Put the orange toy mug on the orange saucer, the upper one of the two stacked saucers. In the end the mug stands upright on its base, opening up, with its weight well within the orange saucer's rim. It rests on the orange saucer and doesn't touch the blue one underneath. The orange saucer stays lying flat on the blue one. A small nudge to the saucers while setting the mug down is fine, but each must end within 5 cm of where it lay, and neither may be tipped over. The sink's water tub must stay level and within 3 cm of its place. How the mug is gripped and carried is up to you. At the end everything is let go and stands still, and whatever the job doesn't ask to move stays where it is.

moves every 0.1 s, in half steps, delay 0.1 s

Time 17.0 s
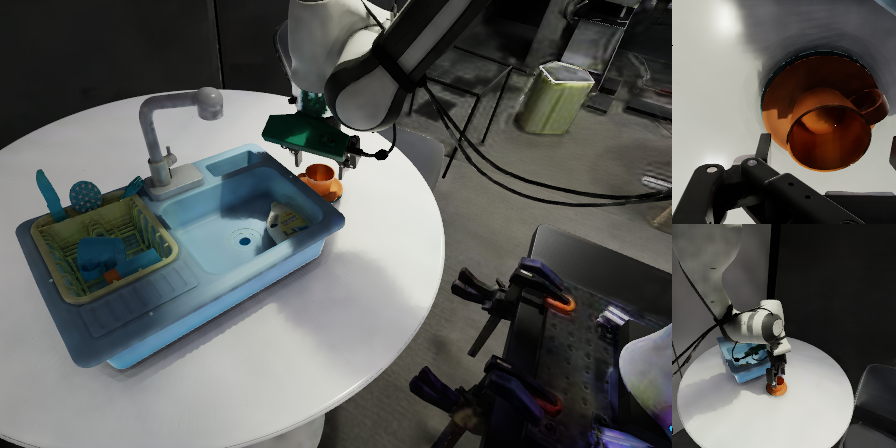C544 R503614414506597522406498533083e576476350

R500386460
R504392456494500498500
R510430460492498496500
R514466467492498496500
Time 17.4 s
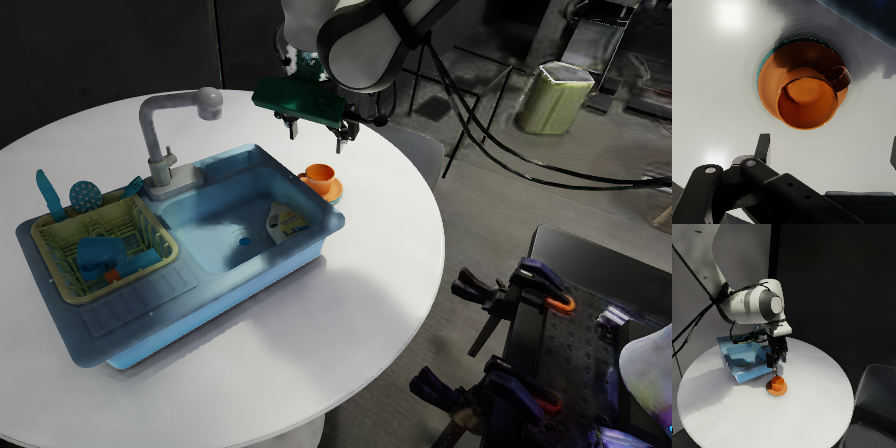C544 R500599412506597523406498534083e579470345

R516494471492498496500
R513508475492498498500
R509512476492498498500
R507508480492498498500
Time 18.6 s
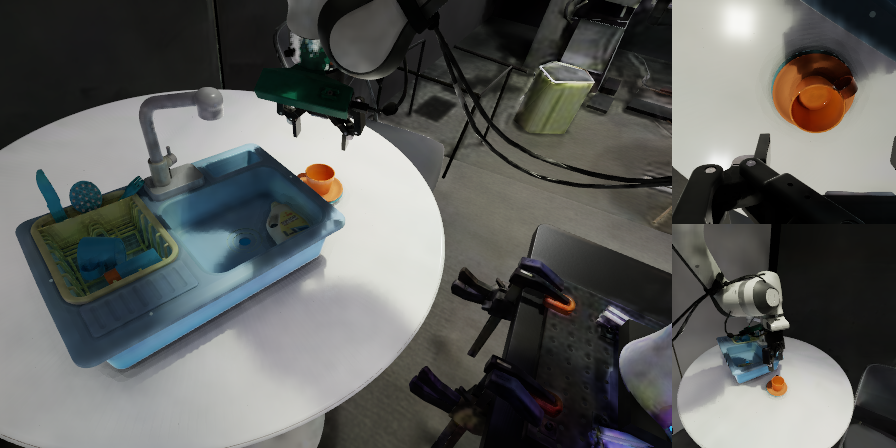C544 R502596408507598520406500533083e581467343

hold
hold
hold
hold
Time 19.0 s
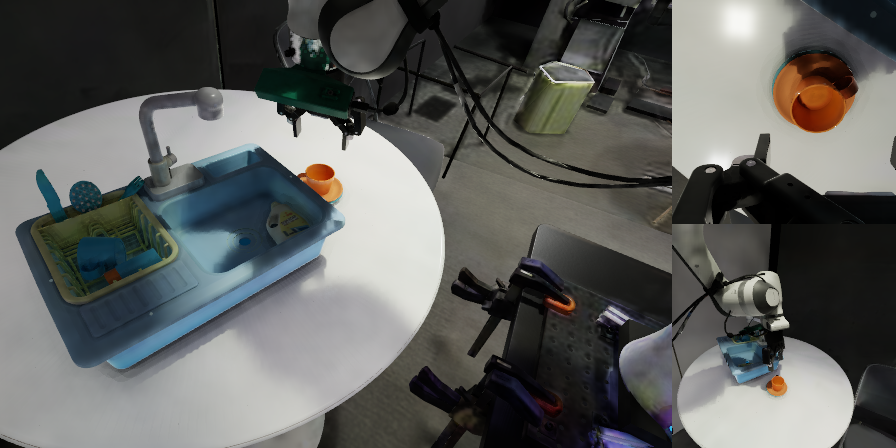C544 R502596408507598520406500533083e581467342

hold
hold
hold
hold
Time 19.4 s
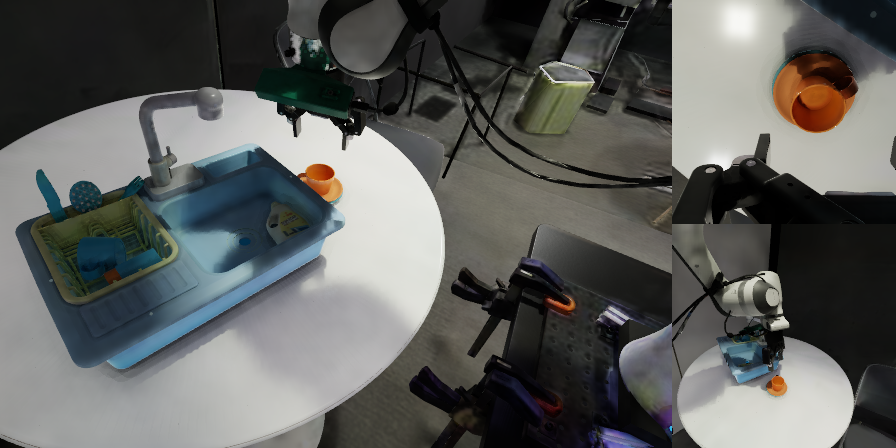C544 R502596408507598520406500533083e581467343

hold
hold
hold
hold
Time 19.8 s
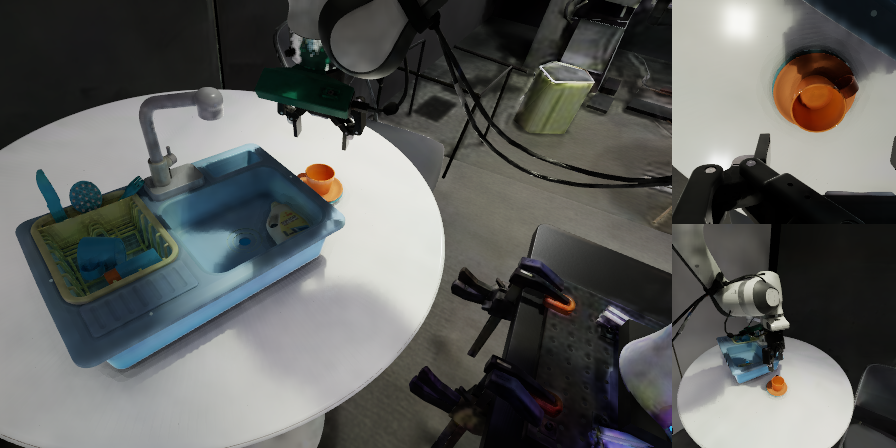C544 R503596408507598520406500533083e581467343

done
